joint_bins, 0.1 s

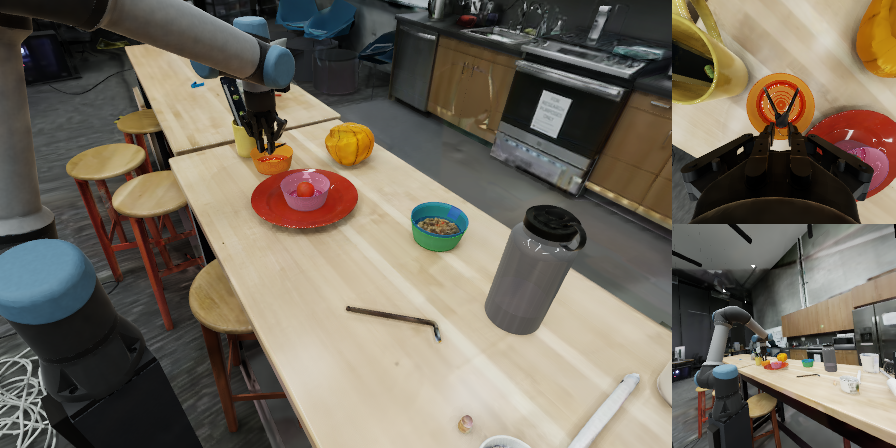R joints -174 -72 100 -118 -90 -14, 561 196 80, 0 0 -100, 35 -94 0, 20. Camera -4 -547 522, 60 52 -61, 66 -75 0

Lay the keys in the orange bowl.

128 128 128 128 128 128 0
